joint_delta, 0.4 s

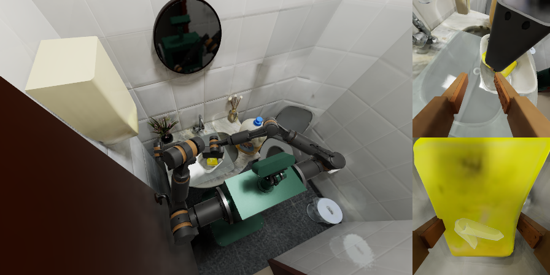R joints 14 129 135 50 139 -61 -89, 332 101 47, -1 0 -100, -36 -93 0, 66. L joints -70 107 118 -128 107 80 135, 367 214 154, 19 -71 -67, -93 -34 10, 29. Camera -57 300 1071, 48 -19 -86, -36 -93 0

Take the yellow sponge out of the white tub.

R573478565492516432485496 L500500500500500500500501
